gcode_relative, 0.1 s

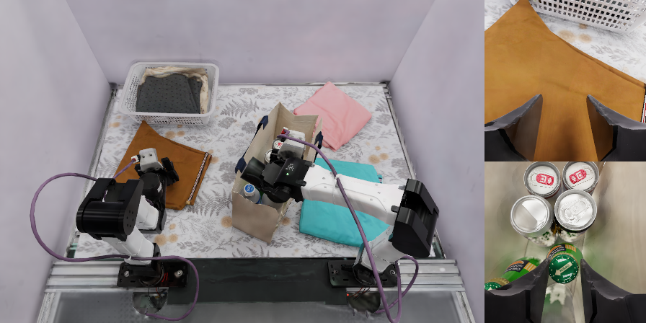R 253 -79 177, 79 -23 -57, -27 -96 1, 30. L 341 309 70, 97 13 -19, 16 -97 17, 50. Camera -193 39 971, 52 0 -86, 0 -100 -1

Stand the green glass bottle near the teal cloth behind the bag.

T1 G91 G1 X-1.7 Y1.1 Z12.0 A-0.1 B0.3 C0.1 S0.0
T2 G91 G1 X0.1 Y-2.0 Z3.0 A0.0 B0.0 C0.0 S49.6
